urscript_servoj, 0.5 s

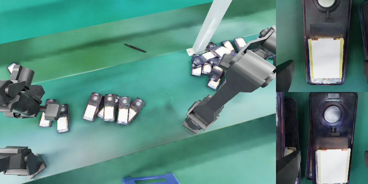R joints -102 91 56 -55 0 -14, 126 -534 49, -1 1 -100, -73 -69 0, 62. L joints 49 73 37 -53 0 2, 173 258 38, 1 0 -100, -32 -95 0, 66. Camera -119 -52 706, 40 -10 -91, -25 -97 0
servoj([-1.7760, 1.5953, 0.9697, -0.9531, 0.0041, -0.2412]) # right
rq_move(70) # right
servoj([0.8528, 1.2802, 0.6534, -0.9306, 0.0016, 0.0422]) # left
rq_move(60) # left

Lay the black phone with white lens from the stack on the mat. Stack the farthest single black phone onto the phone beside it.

servoj([-1.7760, 1.6016, 0.9570, -0.9356, 0.0041, -0.2412]) # right
rq_move(69) # right
servoj([0.8521, 1.2881, 0.6349, -0.9075, 0.0013, 0.0435]) # left
rq_move(57) # left
